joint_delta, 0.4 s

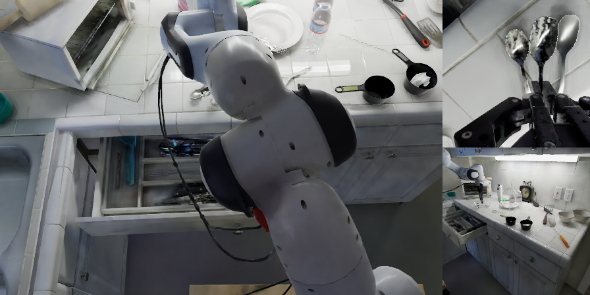R joints 39 40 -27 -87 19 122 44, 672 221 265, 0 0 -100, 57 82 0, 6. Camera -16 209 1165, 46 0 -89, -1 -100 -1

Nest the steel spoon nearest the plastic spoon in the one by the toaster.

R501494500493499502505494
